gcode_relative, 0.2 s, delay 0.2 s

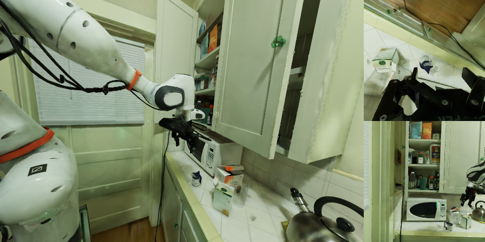R 440 -79 287, 23 11 -97, -10 99 9, 88. Camera 59 -418 496, 71 69 -13, 70 -71 7

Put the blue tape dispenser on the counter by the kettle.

G91 G1 X13.0 Y0.1 Z-15.5 A-0.8 B-0.5 C2.4 S88.4
